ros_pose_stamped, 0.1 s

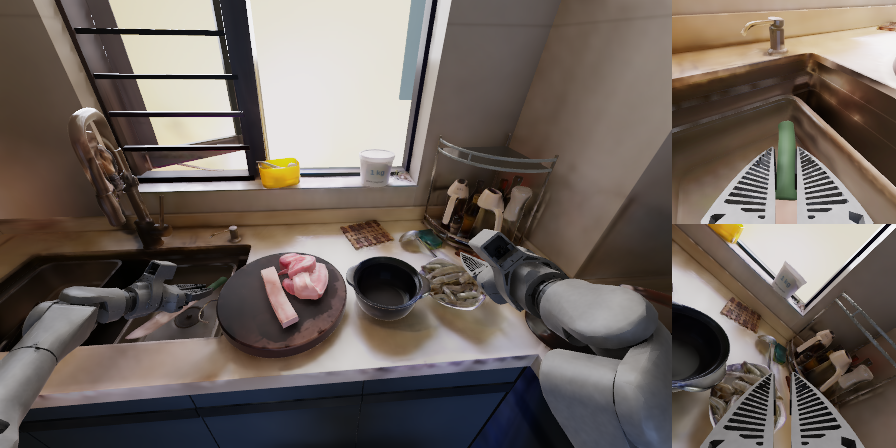R 516 -283 201, 91 -5 -42, 26 -72 64, 20. L 660 432 -71, 73 -32 -60, -40 -92 0, 26. Base. Camera 46 23 580, 84 -1 -54, 0 -100 1
right_pose: {position: {x: 0.5159, y: -0.2834, z: 0.2009}, orientation: {x: 0.787, y: 0.302, z: 0.491, w: 0.219}}
right_gripper: {position: 0.0201}
left_pose: {position: {x: 0.6603, y: 0.4317, z: -0.0711}, orientation: {x: 0.876, y: -0.184, z: 0.436, w: 0.090}}
left_gripper: {position: 0.0257}
base: {forward: 0.0000, left: 0.0000, turn_left: 0.000}

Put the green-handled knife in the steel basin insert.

right_pose: {position: {x: 0.5159, y: -0.2835, z: 0.2011}, orientation: {x: 0.787, y: 0.302, z: 0.491, w: 0.219}}
right_gripper: {position: 0.0195}
left_pose: {position: {x: 0.6612, y: 0.4321, z: -0.0808}, orientation: {x: 0.876, y: -0.184, z: 0.436, w: 0.090}}
left_gripper: {position: 0.0156}
base: {forward: -0.0001, left: -0.0002, turn_left: 0.000}
